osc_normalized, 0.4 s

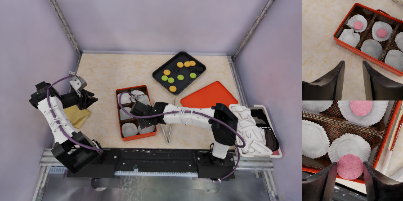R 172 63 99, 41 24 -88, 45 -89 -3, 43. L 236 313 253, 62 -69 -39, -75 -67 -1, 29. Camera -149 42 932, 48 0 -88, 2 -100 1

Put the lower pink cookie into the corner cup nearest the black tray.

[-0.018, 0.013, -0.016, -0.008, -0.003, -0.002, 0.21, 0.000, 0.000, 0.000, 0.000, 0.000, 0.000, 0.29]
